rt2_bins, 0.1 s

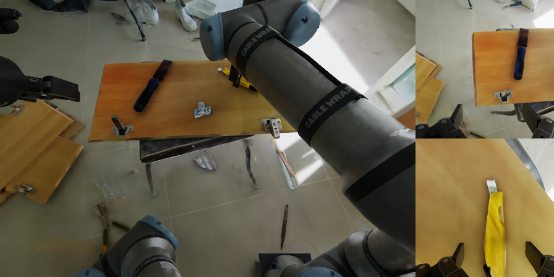R 595 -121 497, 0 0 -100, 80 -60 0, 87. L 376 306 675, 46 -3 -89, -1 -100 3, 87. Camera 104 2 1027, 45 -1 -89, 0 -100 1

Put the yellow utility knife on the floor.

0 128 128 128 128 128 128 1 128 128 128 128 128 128 1
